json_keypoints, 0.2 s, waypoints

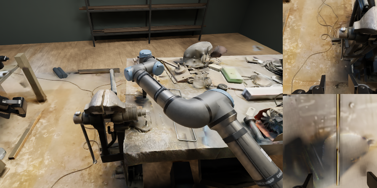R 872 -111 11, -1 0 -100, 98 -19 -1, 87. L 378 368 387, 49 1 -87, -3 -100 -3, 40. Camera 5 60 712, 77 -13 -62, -17 -99 0
{"right": {"points": [872.9, -111.6, 131.5, 819.8, -100.9, 11.8, 924.5, -121.7, 11.1]}, "left": {"points": [319.3, 366.4, 491.7, 377.7, 337.7, 386.4, 379.2, 397.8, 388.1]}}

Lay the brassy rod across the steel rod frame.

{"right": {"points": [870.7, -111.8, 132.5, 837.9, -105.0, 12.5, 903.8, -118.7, 12.6]}, "left": {"points": [319.4, 366.5, 491.5, 377.8, 337.6, 386.3, 379.3, 397.9, 387.9]}}
